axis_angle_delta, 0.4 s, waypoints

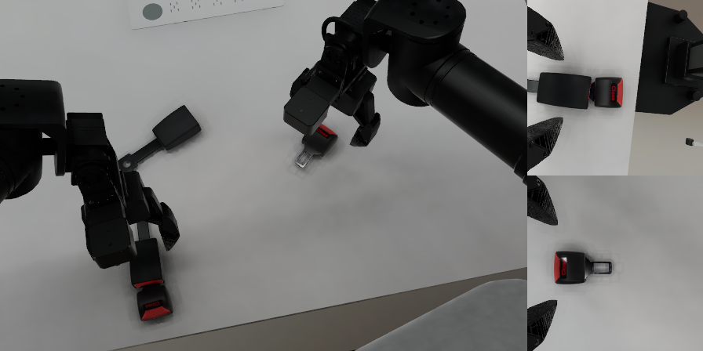R 524 -130 49, -6 6 -100, 74 67 0, 92. L 369 202 46, -35 -3 -94, -11 99 1, 73. Camera 157 50 895, 34 -6 -94, -19 -98 0

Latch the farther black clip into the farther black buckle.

right position: 0.0 0.2 0.0; rotation: 0.94 -0.10 -0.33 0.1; gripper: 9.2
left position: 6.1 -2.1 1.7; rotation: -0.04 0.07 1.00 26.2; gripper: 9.2
